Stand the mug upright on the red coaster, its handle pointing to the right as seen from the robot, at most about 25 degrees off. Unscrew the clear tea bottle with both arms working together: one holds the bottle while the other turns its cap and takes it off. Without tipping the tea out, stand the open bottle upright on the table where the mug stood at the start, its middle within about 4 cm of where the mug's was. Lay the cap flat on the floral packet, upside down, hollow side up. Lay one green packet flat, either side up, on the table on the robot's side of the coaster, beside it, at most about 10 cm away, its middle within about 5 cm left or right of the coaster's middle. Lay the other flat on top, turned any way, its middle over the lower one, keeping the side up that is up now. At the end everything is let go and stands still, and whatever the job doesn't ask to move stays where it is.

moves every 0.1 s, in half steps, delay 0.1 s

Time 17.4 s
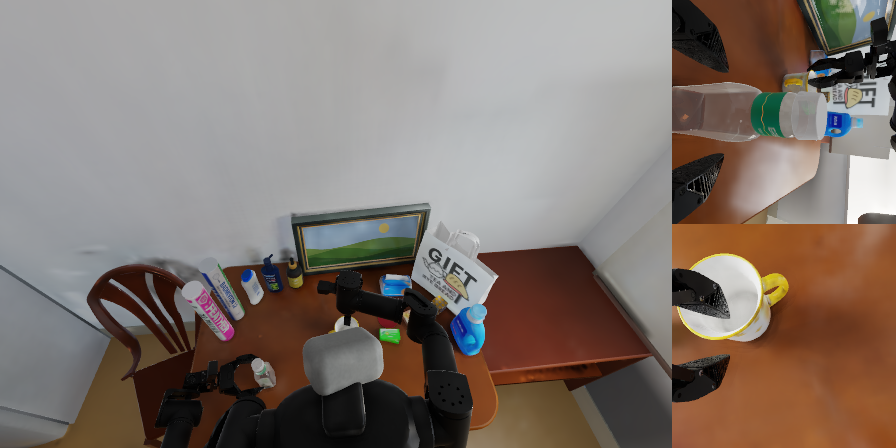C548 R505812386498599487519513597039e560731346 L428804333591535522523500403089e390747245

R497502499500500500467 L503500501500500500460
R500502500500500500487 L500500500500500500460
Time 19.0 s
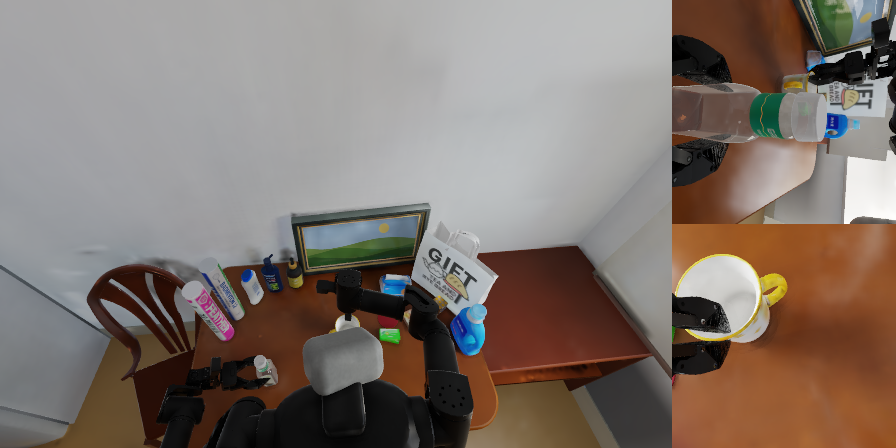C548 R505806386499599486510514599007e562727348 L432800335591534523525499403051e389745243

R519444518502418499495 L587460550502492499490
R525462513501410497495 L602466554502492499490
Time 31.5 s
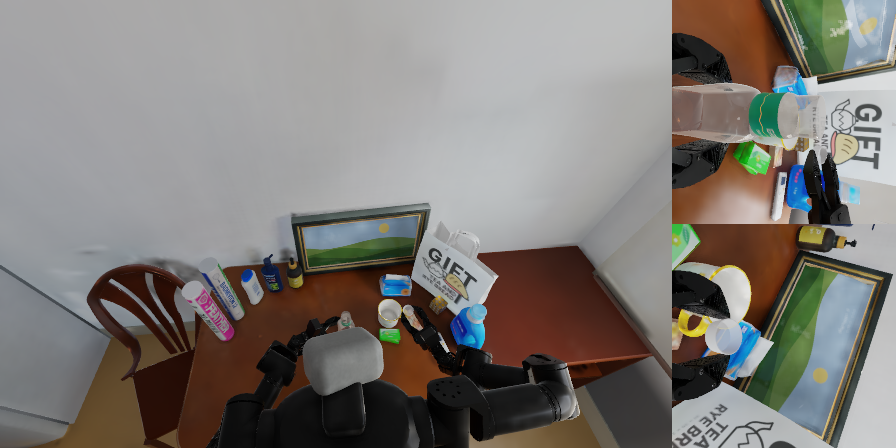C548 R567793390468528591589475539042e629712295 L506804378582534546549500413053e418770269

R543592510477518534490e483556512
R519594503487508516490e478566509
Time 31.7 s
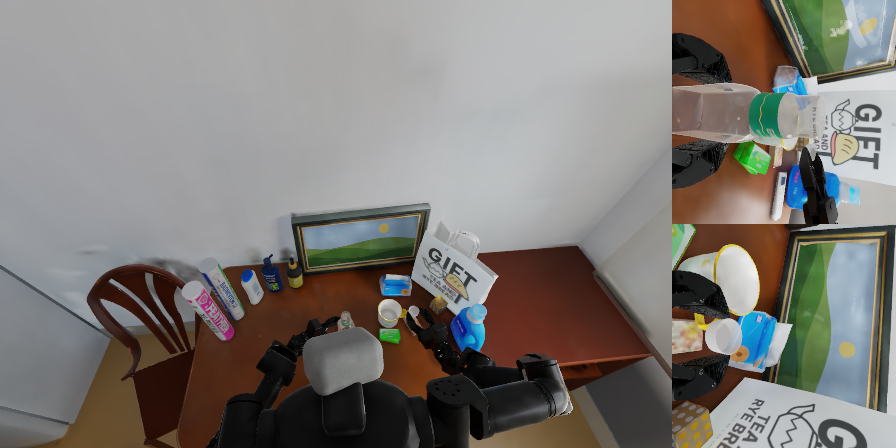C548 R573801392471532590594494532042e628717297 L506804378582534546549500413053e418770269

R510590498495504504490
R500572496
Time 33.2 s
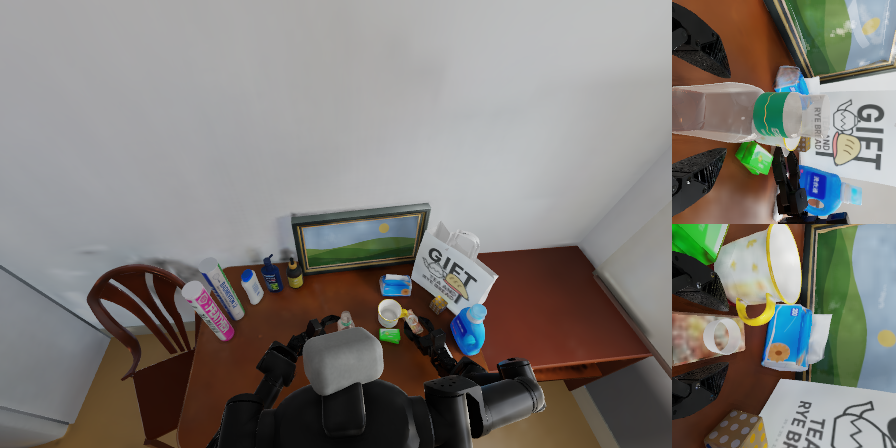C548 R575820392472535589595500530063e621731300 L506805378582535546549500413082e418770269

L501496502
hold
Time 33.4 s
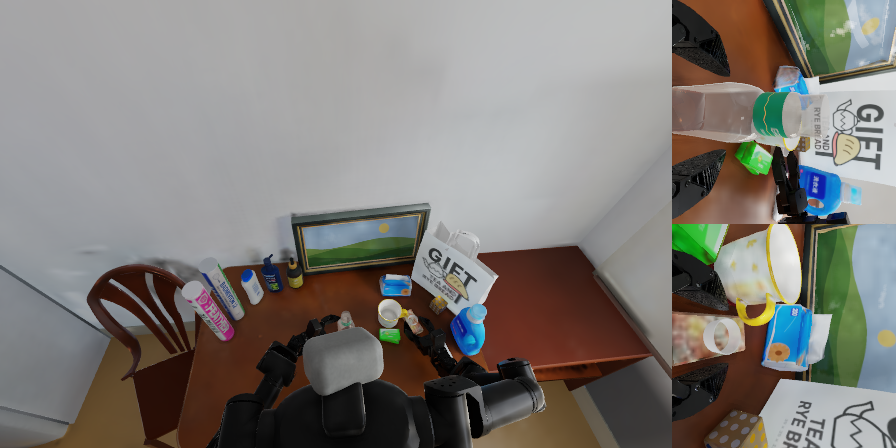C548 R575820392472535589595500530064e621731300 L506805378582535546549500413084e418770269

hold
R501482493 L489492494
R504464485 L477488488
R508430477 L451480473
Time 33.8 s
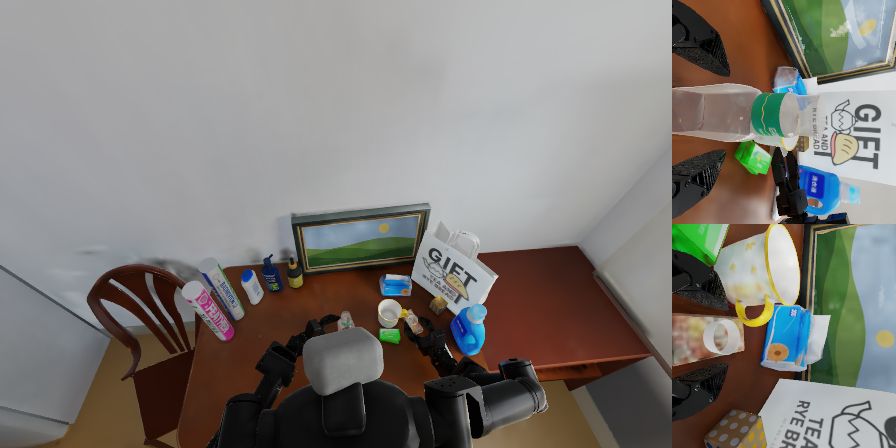C548 R575818391472535589595500530064e623728299 L505803377582534547549501413084e417770268

R509404470 L433472461
R506416478 L421462458
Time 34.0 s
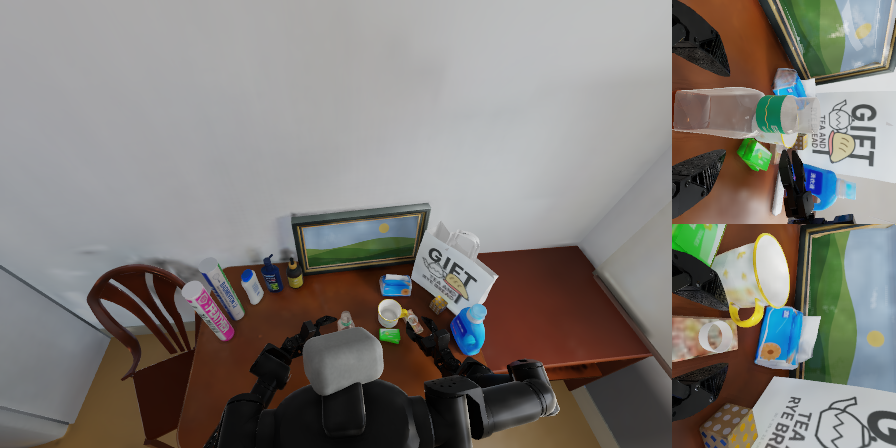C548 R576811388472535589595500530064e626722296 L499801374582534546549501413084e413768265

R503440486 L420454456
R498468494 L440462467
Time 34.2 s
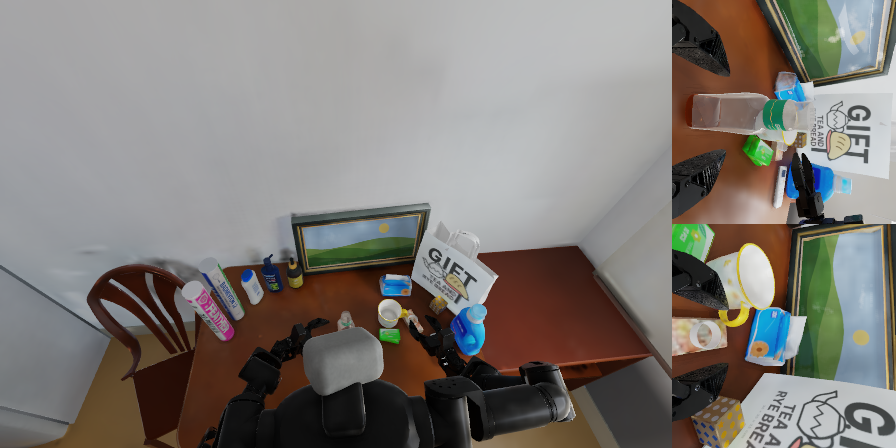C548 R577803386472535589595500530064e629716293 L492796370582534546549500413084e408765259

R500486500 L460474478e485484470
R496496502 L482488488e498496486
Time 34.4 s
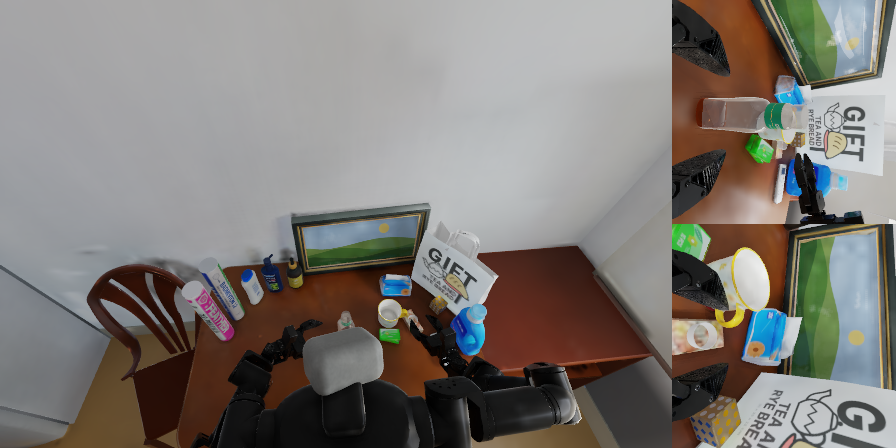C548 R577801385472535589595500530064e629713291 L486793367582534547549501413084e405762256

L492498497
hold
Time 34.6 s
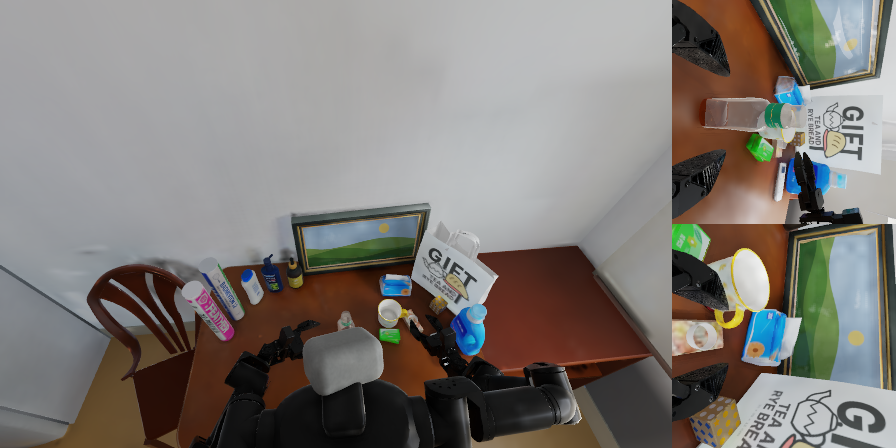C548 R577801385472535589595500530064e629713292 L485792366582534547549501413084e404762254

hold
hold
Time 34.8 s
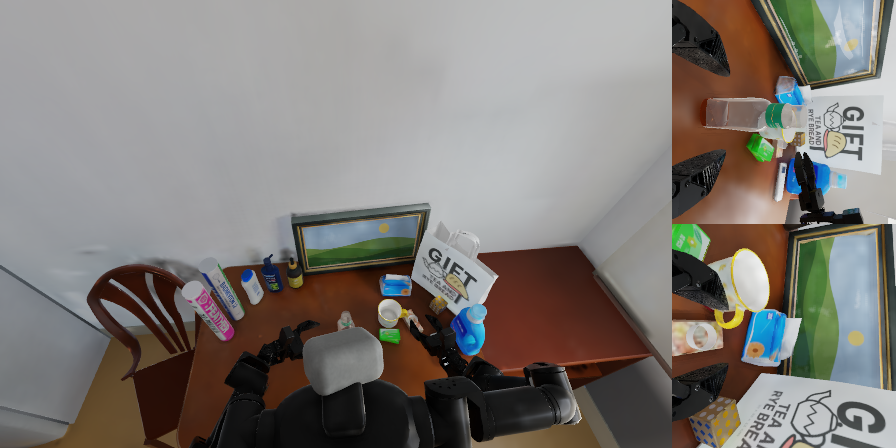C548 R577801385472535589595500530064e629713292 L484792366582534547549501413084e404762254

hold
hold
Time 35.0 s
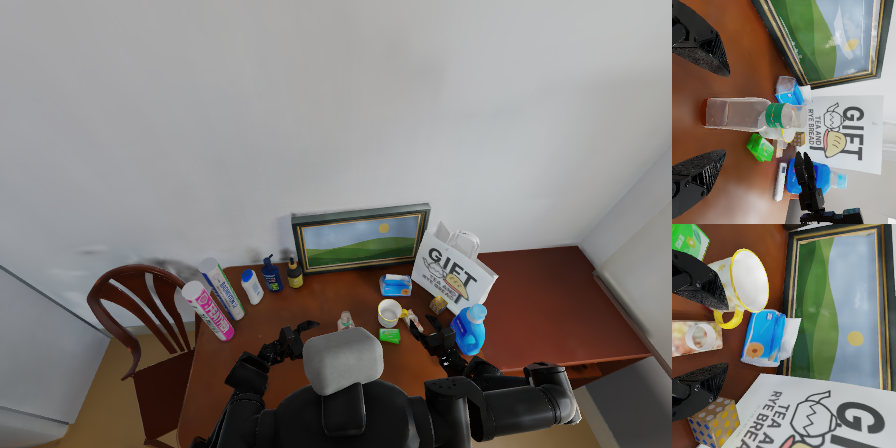C548 R577801385472535589595500530064e629713292 L484792366582534547549501413084e404762254

hold
hold
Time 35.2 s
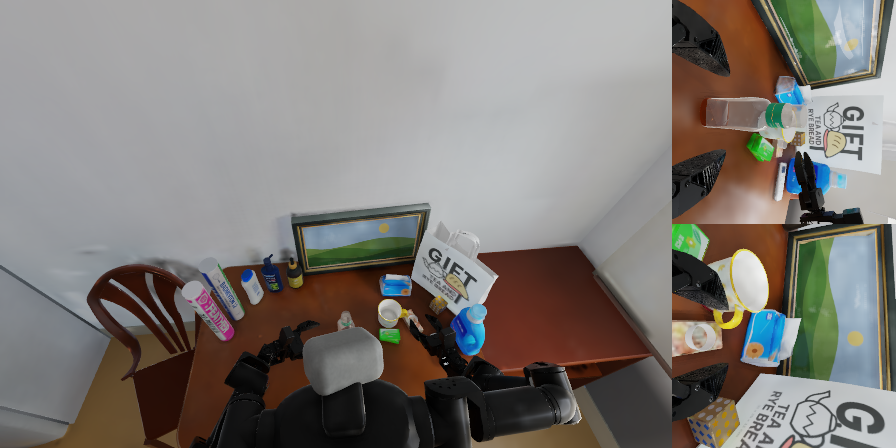C548 R577801386472535589595500530064e629713292 L484792366582534547549501413084e404762254

hold
hold
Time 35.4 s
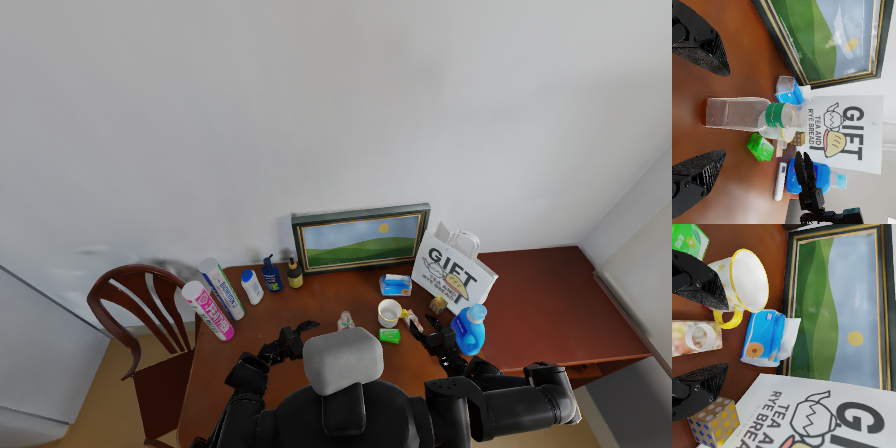C548 R577801386472535589595500530064e629713292 L485792366582534547549501413084e404762254

hold
hold
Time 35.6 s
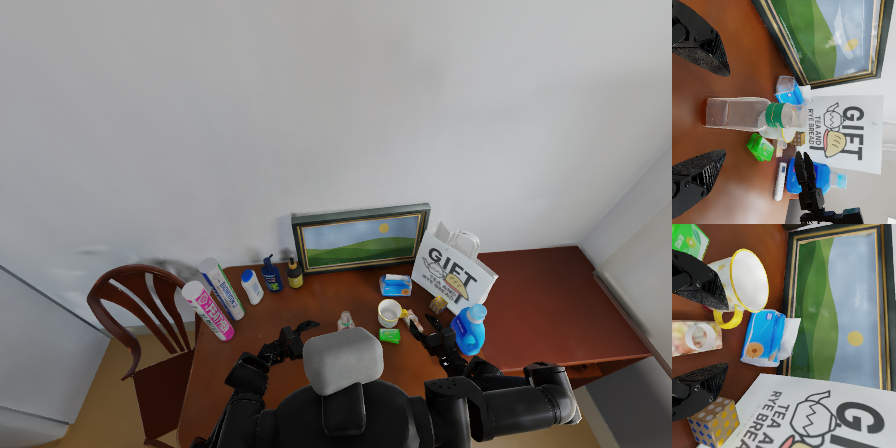C548 R577801386472535589595500530064e630713292 L485792366582534547549501413084e404762254

hold
hold
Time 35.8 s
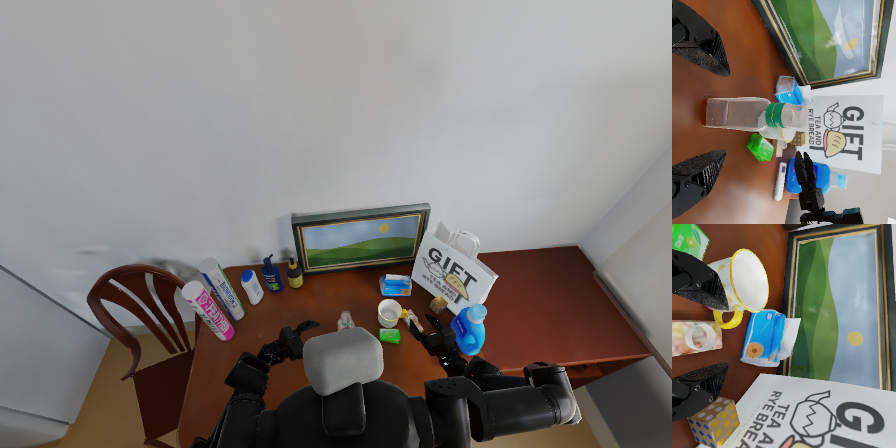C548 R577800386472535589595500530064e630713292 L485792366582534547549501413084e404762254

done
